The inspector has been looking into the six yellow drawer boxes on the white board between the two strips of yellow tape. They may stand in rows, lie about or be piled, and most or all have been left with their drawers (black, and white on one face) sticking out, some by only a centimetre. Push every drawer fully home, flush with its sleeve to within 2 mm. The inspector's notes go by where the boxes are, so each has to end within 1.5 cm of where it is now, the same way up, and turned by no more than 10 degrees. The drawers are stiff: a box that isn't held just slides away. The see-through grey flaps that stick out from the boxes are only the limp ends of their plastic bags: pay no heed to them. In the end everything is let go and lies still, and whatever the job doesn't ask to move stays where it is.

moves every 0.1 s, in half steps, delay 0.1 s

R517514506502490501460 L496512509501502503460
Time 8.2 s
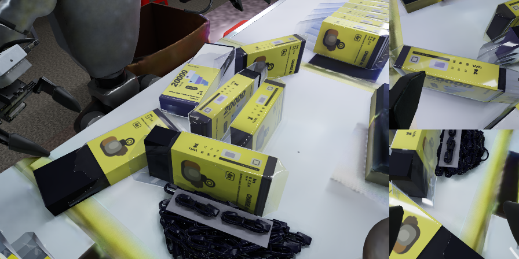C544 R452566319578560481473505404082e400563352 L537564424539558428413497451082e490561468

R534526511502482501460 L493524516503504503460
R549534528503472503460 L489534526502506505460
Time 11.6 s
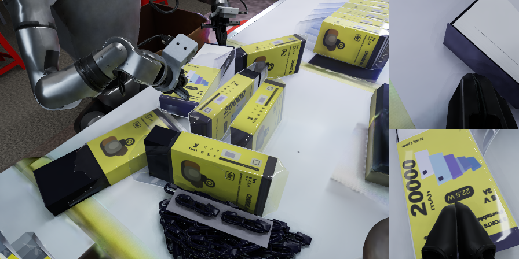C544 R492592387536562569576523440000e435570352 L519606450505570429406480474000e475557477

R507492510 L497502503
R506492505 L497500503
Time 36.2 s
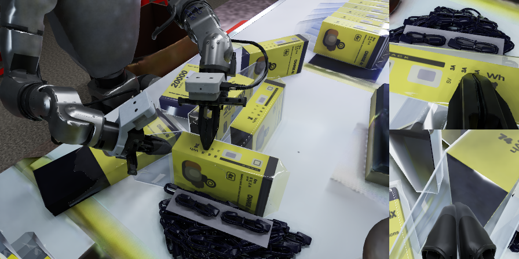C544 R485594334580557522527499404000e414571353 L502583324487566426403507524000e496552400

R437468480498512504500 L470474522
R436474478498512504500 L464486526
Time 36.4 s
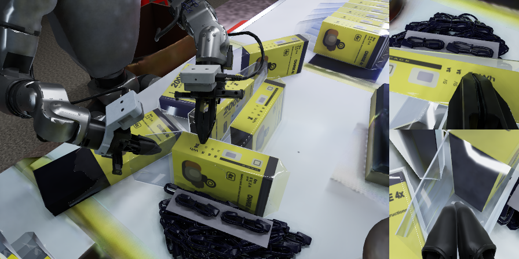C544 R479592333579559519523500403000e409570354 L499580326487566426403508524000e496554401

R433480474498512504500 L461498528
R428484470499512506500 L456502531
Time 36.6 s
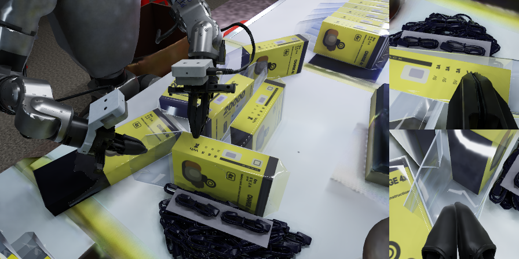C544 R472591331578561516520501402000e405568355 L496580329488565425403508523000e496557403

R455484478499508502500 L471500520
R455488478497508503500 L471504520
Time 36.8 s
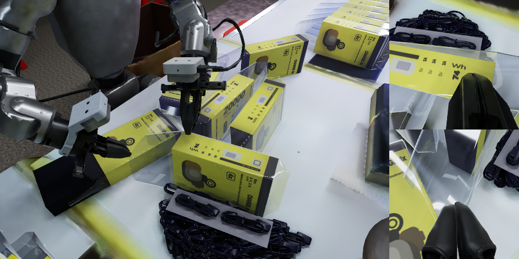C544 R466590329577562514517502401000e402567356 L494580331488565425403509523000e495559404

R443494476498510504500 L466512522
R425498471497514507500 L461516528
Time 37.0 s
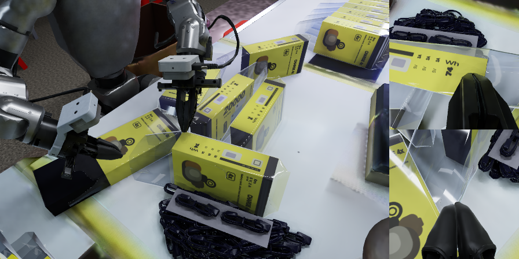C544 R462591327576564512514502401000e399566357 L492581333488566425403508522000e495561406

R452494476497510503500 L470508517
R450496475498510504500 L470510517
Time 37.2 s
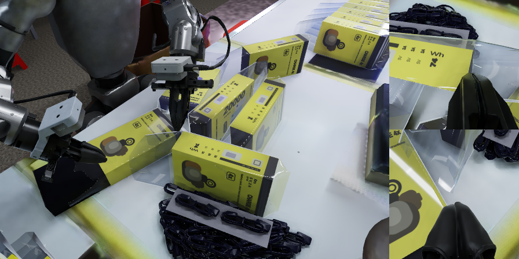C544 R456591326575565509511502401000e397565358 L488582335488565425403508523000e493563407

R440500473499510506500 L468516523
R423504467499514508500 L461520528
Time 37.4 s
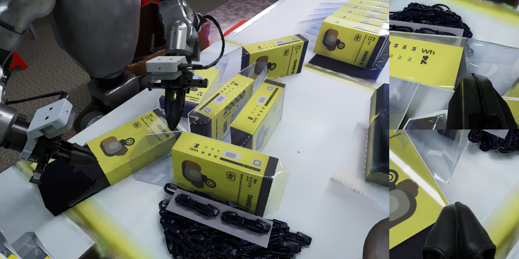C544 R451591324574567508508503400000e394564360 L486584336488566426403508523000e492566408

R448500474498510504500e473476506 L474512519
R447504476498510504500e475474506 L473512516
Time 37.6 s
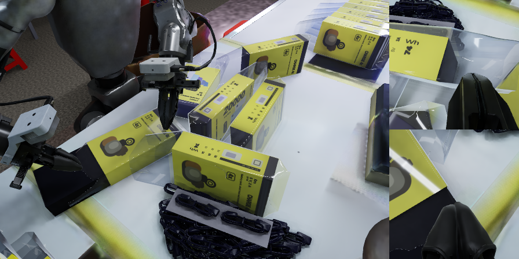C544 R445592322573569506505503400000e392562361 L483585338488566426403508523000e490567409

R439508475498512504500 L469518521
R425514471499516506500 L460524526501502503500
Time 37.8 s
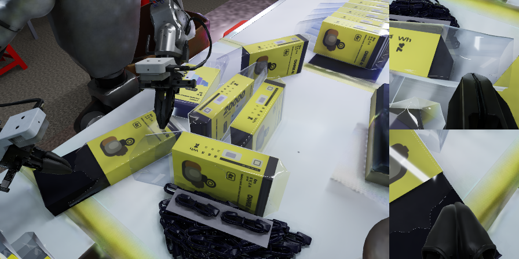C544 R440593321571570504502503400000e390560361 L480586340488566426403508523000e489569411

R450506475498510505500 L472516518
R448516479499510506500 L472518518
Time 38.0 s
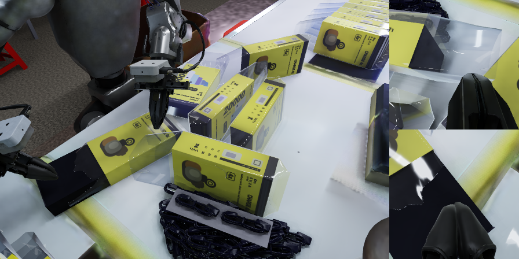C544 R435594319571571502499503400000e389559362 L478588342487566426403508524000e487571412

R443522481499510508500e487484505 L469520519
R437526480499512508500e487482505 L467522520
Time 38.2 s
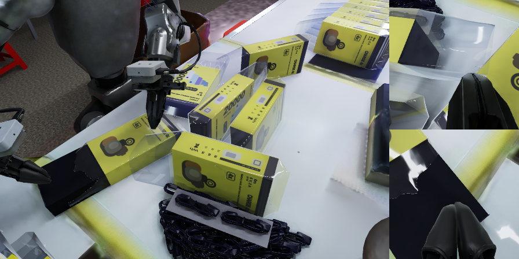C544 R431596317569572500497503400000e388558363 L476590344487566426403508524000e486572414

R448522483499512506500 L471518516
R470514489499508502500 L480512511
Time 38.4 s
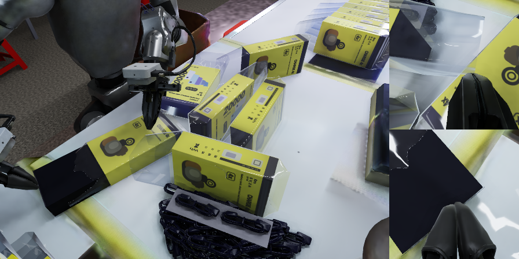C544 R427598316568573498494503400000e387557363 L473591345487566426403508524000e484574415

R483518494498506504500 L483512508
R488524501498506504500 L485514509
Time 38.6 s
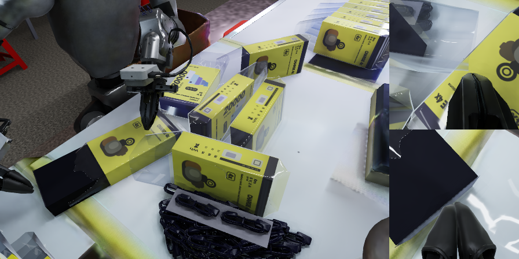C544 R425599316568573497493503400000e387557363 L473592345487566426403508524000e483574416

R490526502500506504500 L485516509
R490522502500506504500e496498505 L488512508
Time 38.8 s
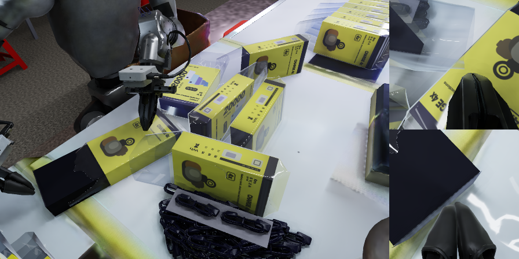C544 R425601316567574496491503400000e387558364 L472593346487566426403508524000e483575417

R489520500500506504500e497496503 L490510507
R493516501 L490510507
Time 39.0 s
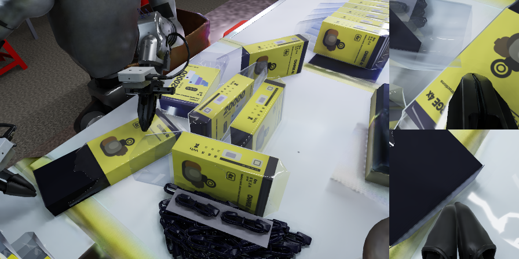C544 R425603317566575496490503401000e387558364 L471594346487566426403508524000e482575417

R494512499 L490512507
R493512501499504502500 L490512507
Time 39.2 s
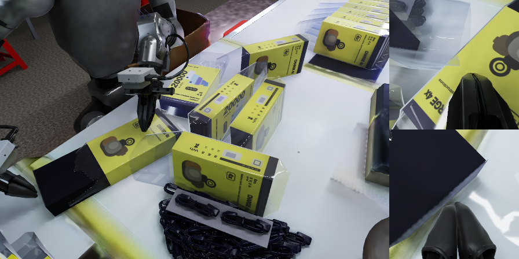C544 R424604317566575496490503401000e387558364 L471594347487566426403508524000e482576418

R493514501498506504500 L490512507
R494512499 L492510507
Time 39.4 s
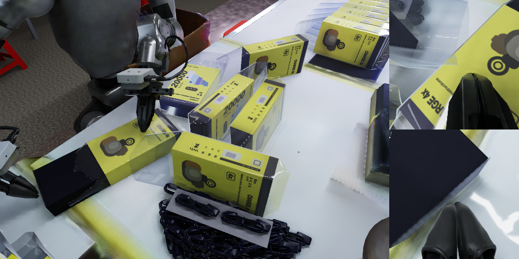C544 R424605317566575495489503401000e387558364 L470595347487566426403508524000e482576418

R494506499 L493508506
R492504499 L494506504
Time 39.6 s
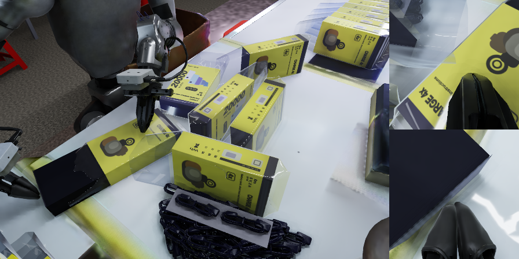C544 R425606317566575494488502401000e387558365 L470595347487566426403508524000e482576419

R494502499 L494504504
R494502499 L494504504
R494502499 L494504504
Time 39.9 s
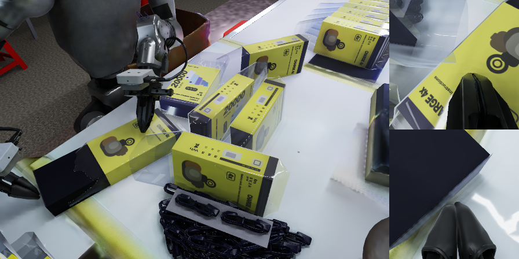C544 R424606317565575494488502401000e387558365 L470595347487566426403508524000e482576419

R495500498 L495502502
R496500498
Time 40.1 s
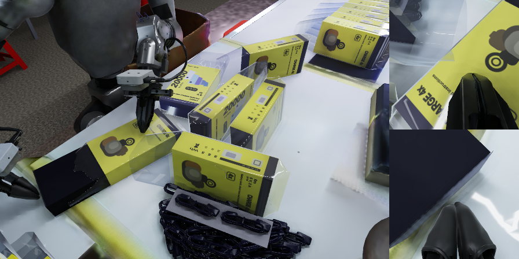C544 R424606317565576494488502401000e387558365 L470596348487566426403508524000e481576419

hold
hold
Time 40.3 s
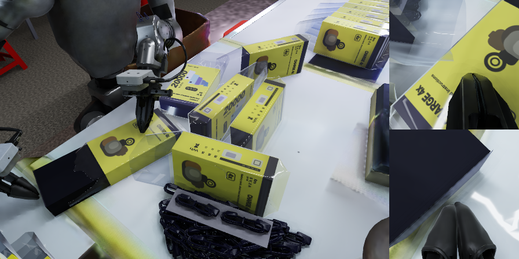C544 R424606317565576493488502401000e387558365 L469596348487566426403508524000e481576419

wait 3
R504500500 L499512497
R508500501 L496526494
R510498502 L495548511510500502500
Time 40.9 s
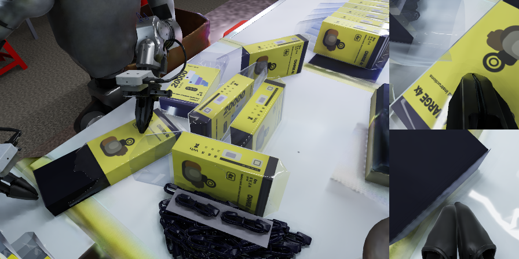C544 R424606317565576493487502401000e387558365 L469597347486566426403507524000e481577420

R511498505 L495564531523500504500
R508500506 L494562537525502503500
